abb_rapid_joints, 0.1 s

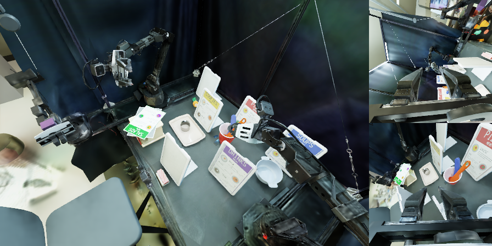R joints -19 -37 41 16 31 12, 73 -132 280, 12 81 -58, 81 -41 -42, 29. L joints -81 -35 43 99 80 -26, -174 222 417, -4 -99 13, -27 -11 -96, 46. Camera -306 -332 772, 37 53 -77, 82 -58 0
T_ROB_R: MoveAbsJ [-19.3,-37.3,41.2,15.9,31.0,12.1], vmax, fine, tool0;
T_ROB_R: g_MoveTo 29.4;
T_ROB_L: MoveAbsJ [-81.1,-34.7,42.6,98.8,79.6,-26.0], vmax, fine, tool0;
T_ROB_L: g_MoveTo 45.6;

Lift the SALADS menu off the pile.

T_ROB_R: MoveAbsJ [-19.4,-36.7,40.8,16.8,30.5,11.7], vmax, fine, tool0;
T_ROB_R: g_MoveTo 27.9;
T_ROB_L: g_MoveTo 45.8;
